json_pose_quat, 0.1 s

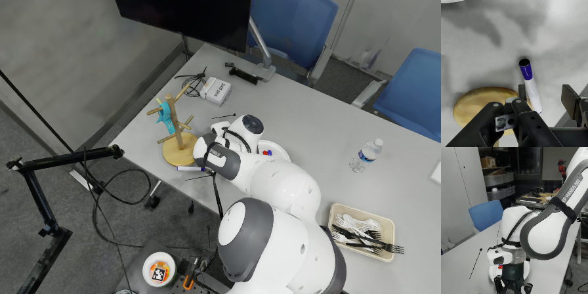R 519 250 85, -13 37 -92, -98 -21 5, 45. Camera 120 -36 1068, 43 26 -87, 51 -86 0
{"arm": {"position": [0.519, 0.250, 0.085], "rotation": [0.106, -0.759, 0.619, 0.171], "gripper": 0.045}}

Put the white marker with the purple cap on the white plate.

{"arm": {"position": [0.524, 0.269, 0.079], "rotation": [0.117, -0.787, 0.576, 0.187]}}
